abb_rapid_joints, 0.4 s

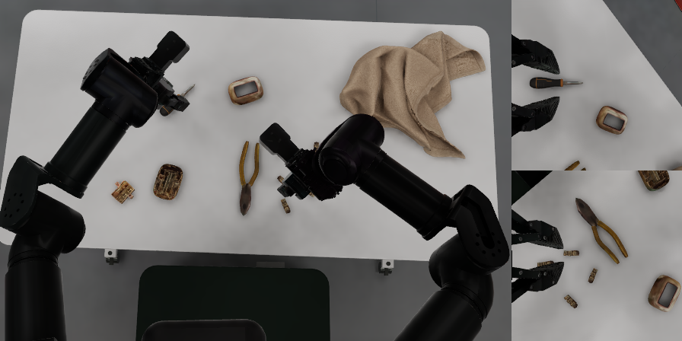R joints -65 -44 73 -100 -98 77 -31, 405 -145 52, 12 14 -98, 73 -69 0, 25. L joints -66 18 -59 -60 23 70 -35, 609 129 57, 23 -24 -94, -70 -71 1, 43. Camera 180 -61 1291, 20 0 -98, 2 -100 0
T_ROB_R: MoveAbsJ [-65.0,-43.8,72.8,-100.1,-98.2,76.5,-31.0], vmax, fine, tool0;
T_ROB_R: g_MoveTo 25.0;
T_ROB_L: MoveAbsJ [-66.2,17.8,-59.4,-59.9,22.6,70.3,-34.8], vmax, fine, tool0;
T_ROB_L: g_MoveTo 43.2;

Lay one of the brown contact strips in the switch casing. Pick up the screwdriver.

T_ROB_R: MoveAbsJ [-67.6,-41.3,77.1,-97.3,-96.8,74.7,-28.6], vmax, fine, tool0;
T_ROB_R: g_MoveTo 23.9;
T_ROB_L: MoveAbsJ [-66.6,18.4,-60.1,-60.1,23.3,70.3,-34.3], vmax, fine, tool0;
T_ROB_L: g_MoveTo 42.1;
